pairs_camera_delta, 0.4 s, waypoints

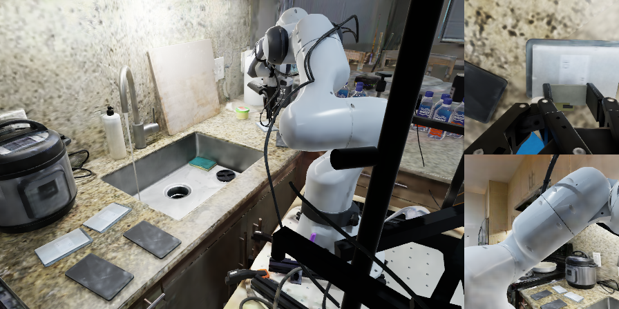R 183 -170 1452, 0 88 47, -33 -44 83, 41. Camera 577, 0 -88 -47

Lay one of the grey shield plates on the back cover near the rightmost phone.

position x=-15 y=-10 z=+2 rotation rx=-0.5 ry=+1.0 rz=+0.3 grip=-15
